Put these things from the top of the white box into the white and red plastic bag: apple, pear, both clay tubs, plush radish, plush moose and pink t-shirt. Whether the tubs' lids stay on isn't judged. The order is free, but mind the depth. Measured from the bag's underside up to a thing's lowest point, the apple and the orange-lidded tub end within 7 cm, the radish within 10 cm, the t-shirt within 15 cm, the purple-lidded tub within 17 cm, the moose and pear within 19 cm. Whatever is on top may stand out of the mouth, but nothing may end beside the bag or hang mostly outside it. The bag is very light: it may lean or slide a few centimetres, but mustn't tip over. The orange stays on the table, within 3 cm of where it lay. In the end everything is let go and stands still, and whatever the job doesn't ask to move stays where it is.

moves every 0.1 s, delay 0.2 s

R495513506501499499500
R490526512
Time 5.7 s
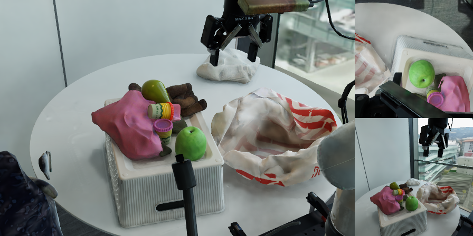C535 R527641492490599493411488457088e606571401

R485537517502497498500
R482544520502496497500
R481545521502496497500
R482544522502495496500
R482543523503495496500
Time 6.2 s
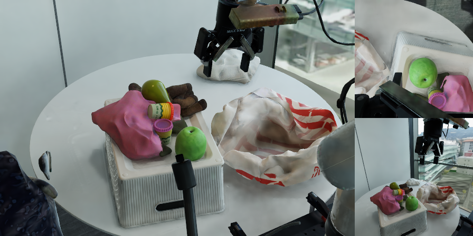C535 R523650496491599494411489456088e602568405

R482543523503495497500
R482543523503495497500
R482543523503495497500
R482543523503495497500
R483541522502496497500
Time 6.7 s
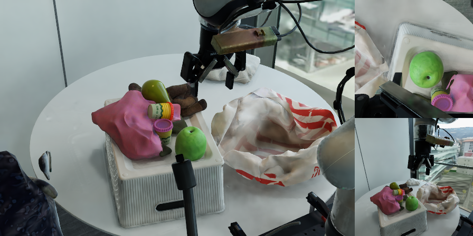C535 R517667504495600496412494453088e593564417

R487530518502497498500
R488524517502498498500
R488518517502498498500
R488515516502498498500
R489514516
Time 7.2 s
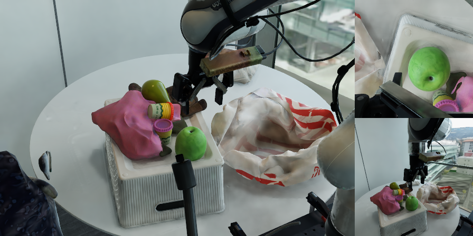C535 R513681508498600498414497449088e585562429

R491512515
R492510514
R493507513
R493506512502501499500
R493506512
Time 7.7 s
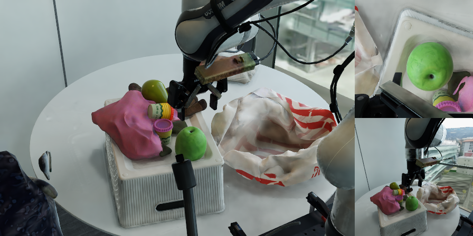C535 R510686511499600498415498447088e581562435

R493506511
R494504510
R495501509
R496499508
R496498508
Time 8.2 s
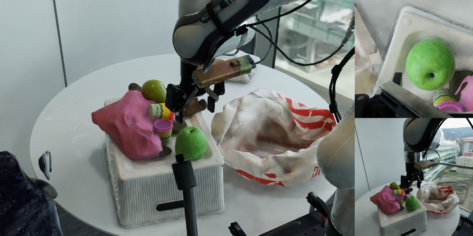C535 R509689512500600498416499446088e579563438

R497498508
R497498507
R498498506
R498499504
R499500502
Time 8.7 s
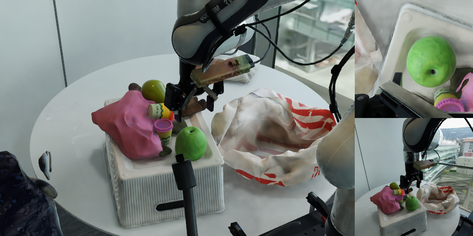C535 R508689514500600499415499447088e579563438

hold
hold
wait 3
R499514502500499500500
R498529504500498500500
R498535504
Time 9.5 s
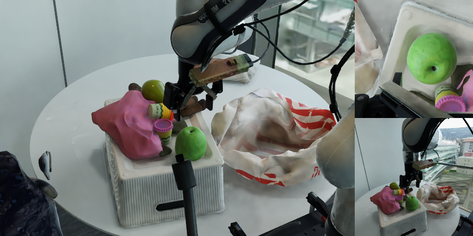C535 R508689515500600500415500448088e578563440

R499541502
R501540500
R501532499
R502527498
R503522498
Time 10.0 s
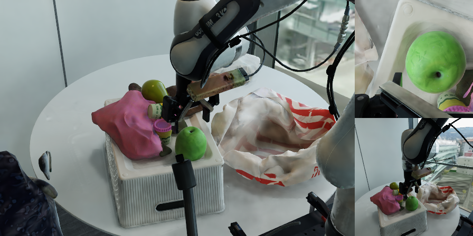C535 R507700517500600500416500446088e573565447

R504519498
R504517497
R505514497
R505513497
R505512497
